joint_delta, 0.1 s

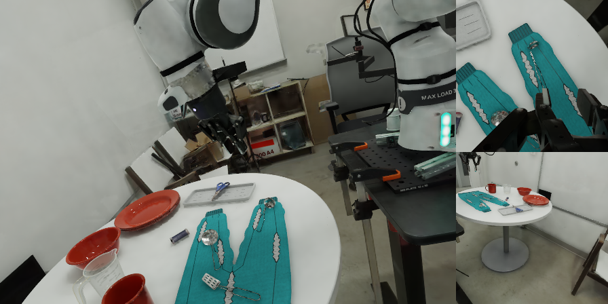R joints 8 7 9 -130 -18 122 -26, 456 86 252, -16 -30 -94, -82 57 -4, 35. Camera 346 679 439, 21 -93 -30, -95 -11 -30

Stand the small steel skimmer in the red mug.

R515569509551450511464500
